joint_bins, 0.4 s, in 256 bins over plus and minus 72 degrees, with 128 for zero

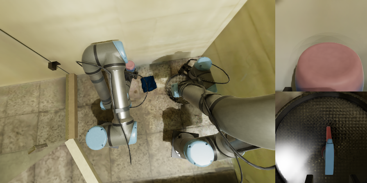R joints -72 -108 -135 -30 90 -40, 426 -253 143, -1 -1 -100, 85 -53 -1, 45. L joints -75 -162 -139 91 78 7, 515 189 113, 89 1 -46, 1 -100 -1, 87. Camera 101 11 1059, 24 9 -97, 13 -99 -6

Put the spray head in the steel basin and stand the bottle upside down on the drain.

128 140 132 112 128 128 132 133 157 108 93 129 135 255
